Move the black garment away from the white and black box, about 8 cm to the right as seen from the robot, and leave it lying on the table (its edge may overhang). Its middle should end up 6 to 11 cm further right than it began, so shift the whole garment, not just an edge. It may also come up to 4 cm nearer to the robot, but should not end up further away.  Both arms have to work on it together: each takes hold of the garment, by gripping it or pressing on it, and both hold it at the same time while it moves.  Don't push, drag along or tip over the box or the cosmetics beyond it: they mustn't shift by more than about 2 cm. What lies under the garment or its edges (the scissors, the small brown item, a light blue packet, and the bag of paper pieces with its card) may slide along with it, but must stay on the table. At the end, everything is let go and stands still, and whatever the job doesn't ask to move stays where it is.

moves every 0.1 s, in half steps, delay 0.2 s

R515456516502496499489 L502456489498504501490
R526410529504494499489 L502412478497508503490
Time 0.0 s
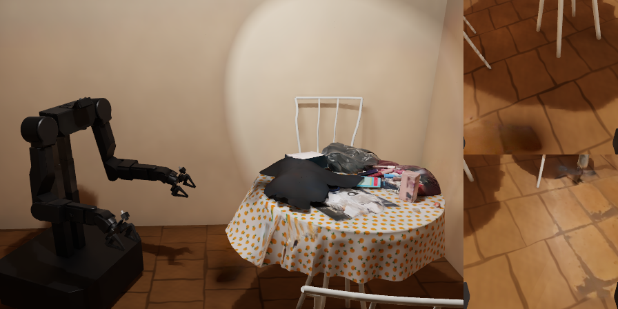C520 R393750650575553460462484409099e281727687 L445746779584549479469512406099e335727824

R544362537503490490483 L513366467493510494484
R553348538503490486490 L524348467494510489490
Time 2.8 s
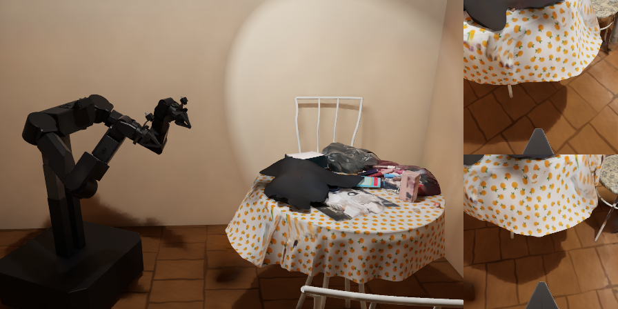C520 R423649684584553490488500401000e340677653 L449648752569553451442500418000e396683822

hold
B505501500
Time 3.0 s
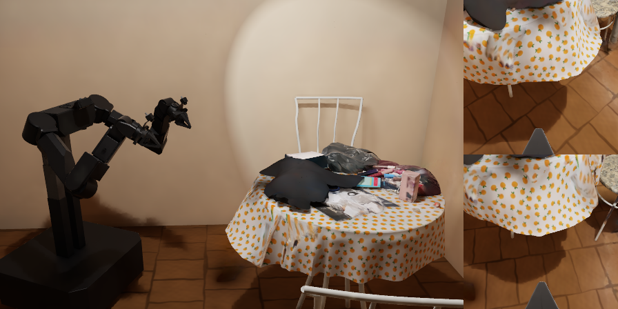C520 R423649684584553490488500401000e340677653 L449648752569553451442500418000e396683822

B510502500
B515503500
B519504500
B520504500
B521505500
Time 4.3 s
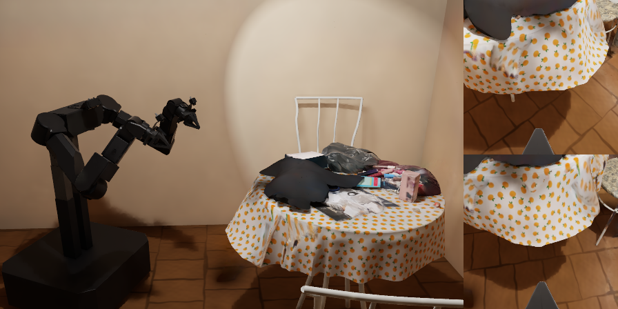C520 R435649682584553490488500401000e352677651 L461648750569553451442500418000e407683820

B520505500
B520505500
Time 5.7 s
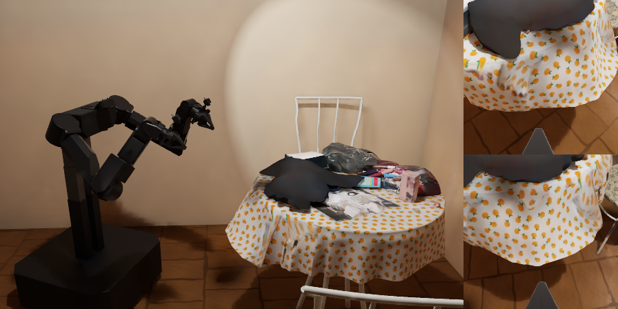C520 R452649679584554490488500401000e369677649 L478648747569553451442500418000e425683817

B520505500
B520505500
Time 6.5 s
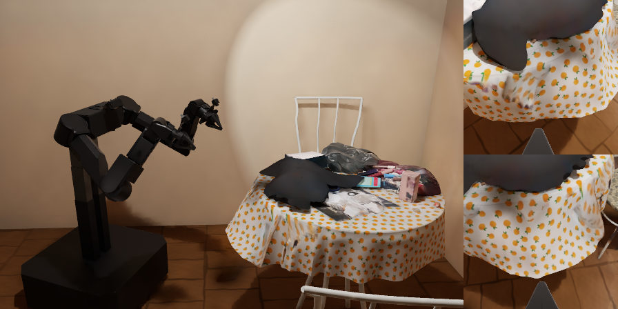C520 R462649678584554490488500401000e379677647 L488648746569553451442500418000e434683816

B520505500
B520505500
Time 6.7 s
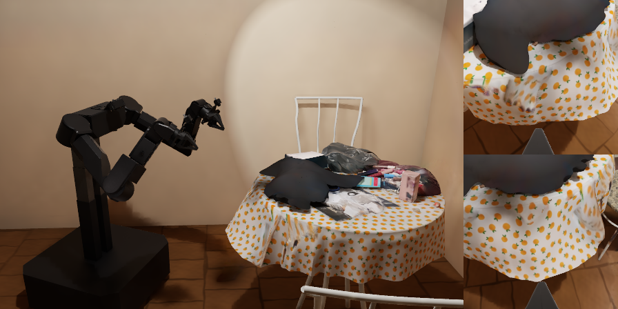C520 R465649677584554490488500401000e381677647 L490648746569553451442500418000e437683816

B520505500
B520504500
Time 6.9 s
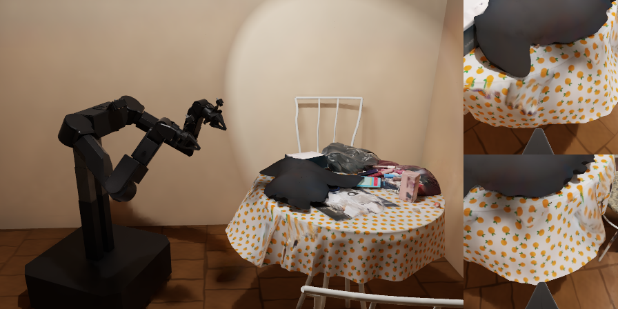C520 R467649677584554490488500401000e384677647 L493648745569553451442500418000e439683815

B520504500
B520504500
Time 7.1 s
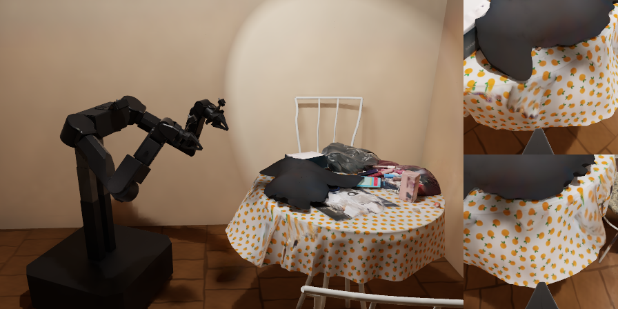C520 R469649677584554490488500401000e386677646 L495648745569553451442500418000e442683815

B521505500
B521505500
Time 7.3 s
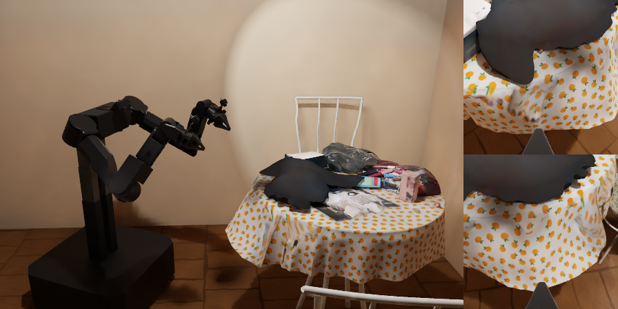C520 R472649676584554490488500401000e389677646 L498648745569553451442500418000e444683814

B521505500
B521505500
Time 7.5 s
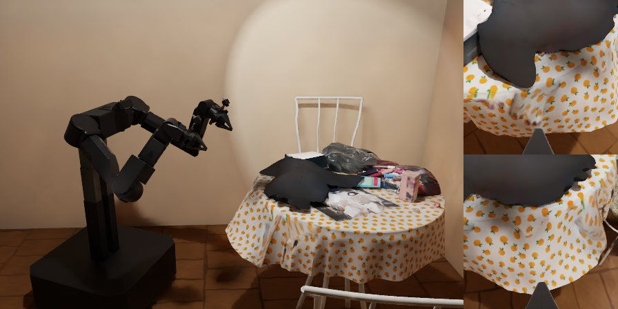C520 R474649676584554490488500401000e391677645 L500648744569553451442500418000e447683814

B520505500
B520505500
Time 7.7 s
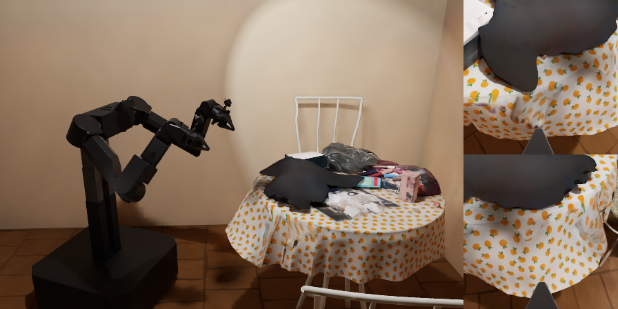C520 R477649675584554490488500401000e394677645 L503648744569553451442500418000e449683814

B520505500
B520505500
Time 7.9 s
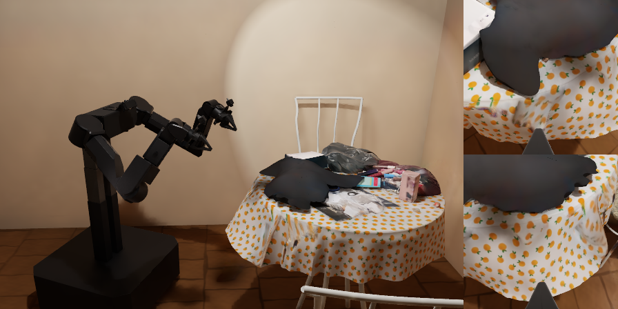C520 R479649675584554490488500401000e396677644 L505648743569553451442500418000e452683813

B520505500
B520505500
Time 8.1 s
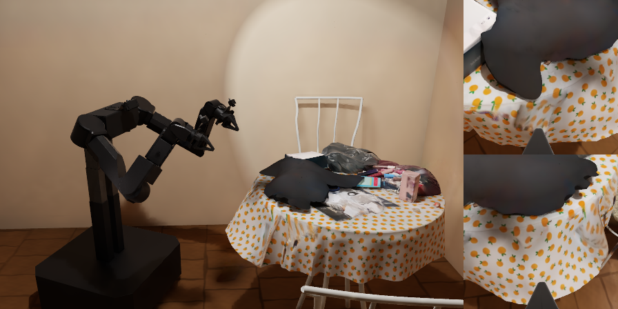C520 R482649675584554490488500401000e399677644 L508648743569553451442500418000e454683813

B520505500
B521505500
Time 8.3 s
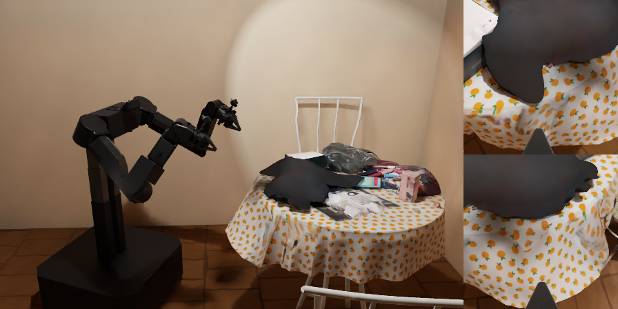C520 R484649674584554490488500401000e401677644 L510648743569553451442500418000e457683813

B521505500
B521505500
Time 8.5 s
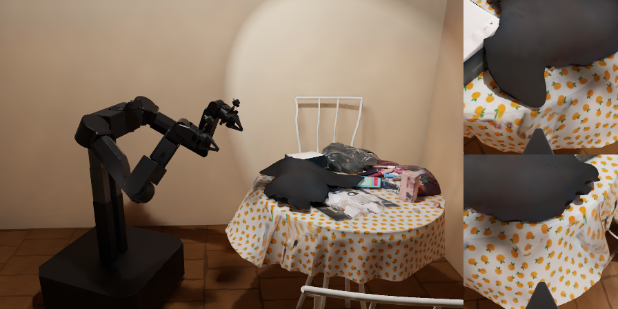C520 R487649674584554490488500401000e404677643 L512648742569553451442500418000e459683812

B521504500
B520504500
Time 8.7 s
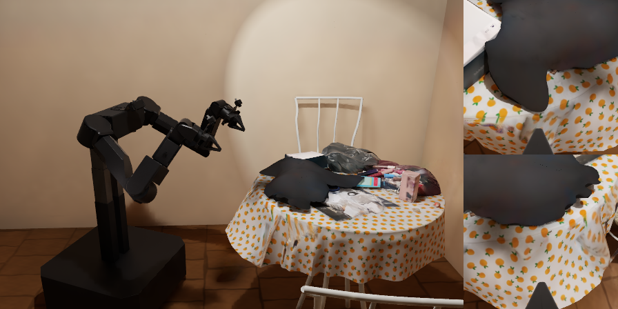C520 R489649673584554490488500401000e406677643 L515648742569553451442500418000e462683812

B520504500
B520505500
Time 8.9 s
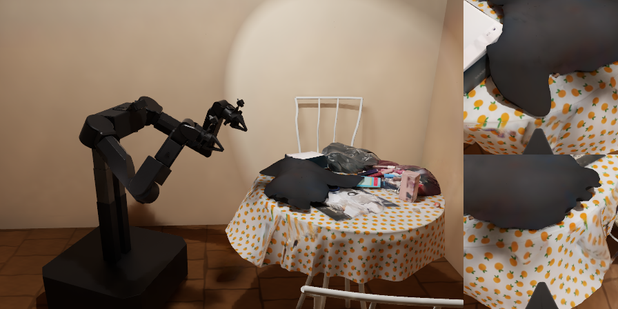C520 R492649673584554490488500401000e409677643 L518648741569553451442500418000e464683811

B520505500
B520505500
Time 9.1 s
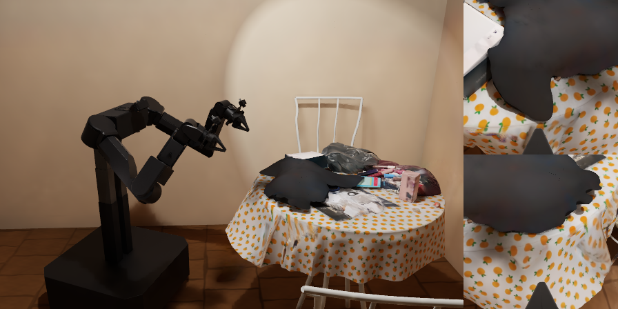C520 R494649673584554490488500401000e411677642 L520648741569553451442500418000e467683811

B521505500
B521505500
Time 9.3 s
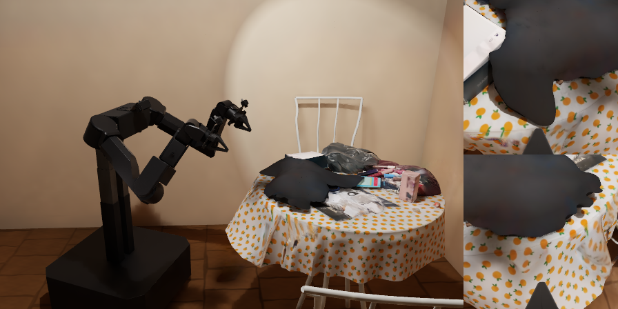C520 R497649672584554490488500401000e413677642 L522648741569553451442500418000e469683811

B521505500
B520505500
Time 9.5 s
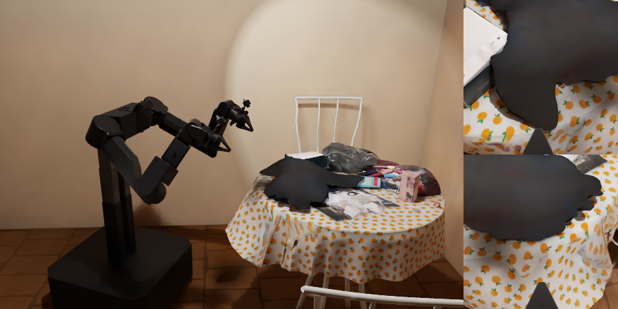C520 R499649672584554490488500401000e416677641 L525648740569553451442500418000e472683810

B520505500
B520505500
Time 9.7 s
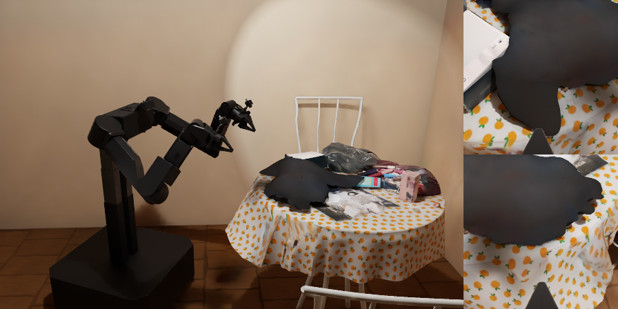C520 R502649671584554490488500401000e419677641 L527648740569553451442500418000e474683810

B520505500
B520505500
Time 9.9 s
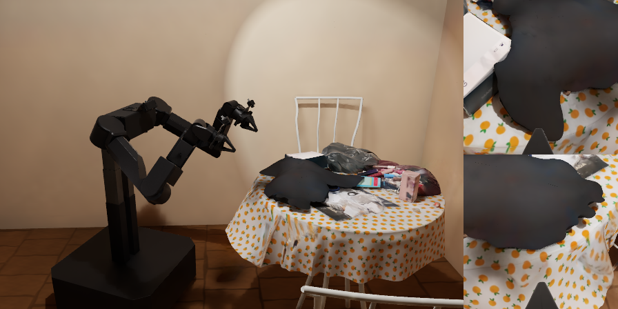C520 R504649671584554490488500401000e421677641 L530648740569553451442500418000e477683810

B521505500
B521505500
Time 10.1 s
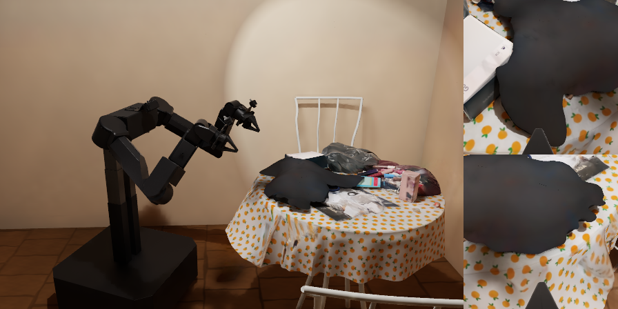C520 R507649671584554490488500401000e423677640 L532648739569553451442500418000e479683809

B521504500
B521504500
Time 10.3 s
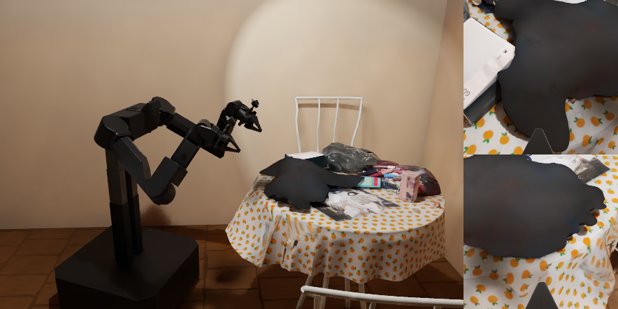C520 R509649670584554490488500401000e426677640 L535648739569553451442500418000e481683809

B520504500
B520505500
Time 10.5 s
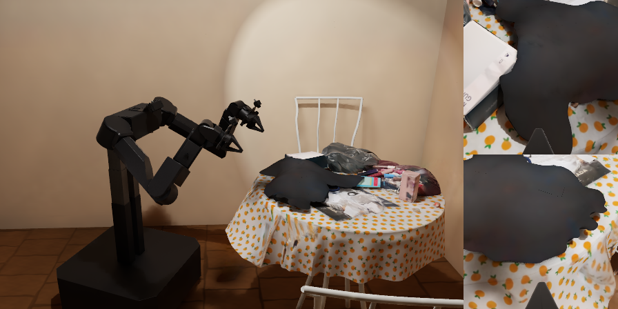C520 R512649670584554490488500401000e428677640 L537648738569553451442500418000e484683808

B520505500
B520505500
